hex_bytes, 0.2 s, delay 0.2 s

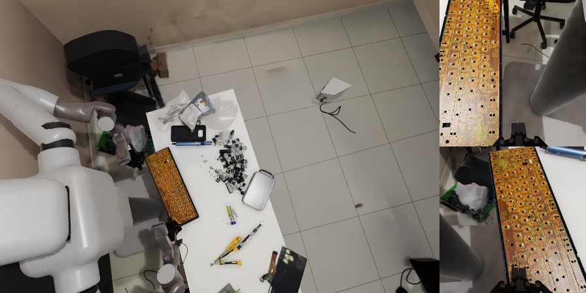R -205 1062 -73, -19 69 70, 96 -1 27, 0. L -350 1075 145, 29 70 -65, -91 -1 -41, 0. Camera 1132, 1 97 22, 100 -1 0

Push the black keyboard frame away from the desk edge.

80D7A18438648007A5FFF800800800800800800FFF
